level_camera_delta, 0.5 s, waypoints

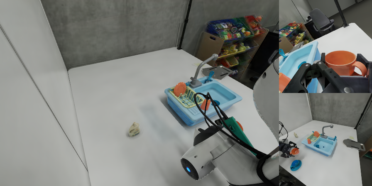R 434 497 348, 81 16 56, 43 48 -76, 68. Camera 640, 1 66 75, 100 -2 0

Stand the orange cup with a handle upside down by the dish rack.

R460465539583516566460
